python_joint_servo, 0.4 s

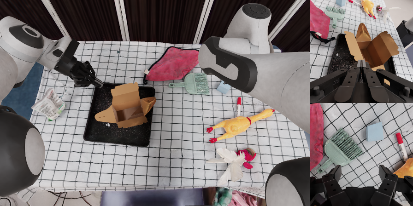R joints 2 15 -5 -118 2 134 -10, 586 -274 165, 1 0 -100, -63 -78 0, 71. L joints -6 28 19 -104 -48 93 76, 552 199 184, -25 -71 -65, -95 8 29, 1. Camera 193 -11 853, 38 -1 -93, -2 -100 1
right.servo_j([0.033, 0.266, -0.082, -2.067, 0.027, 2.334, -0.167])
right.gripper.move(0.071)
left.servo_j([-0.097, 0.480, 0.336, -1.810, -0.833, 1.616, 1.323])
left.gripper.move(0.001)

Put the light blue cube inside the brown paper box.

right.servo_j([-0.048, 0.359, -0.092, -1.972, 0.040, 2.328, -0.354])
left.gripper.move(0.000)
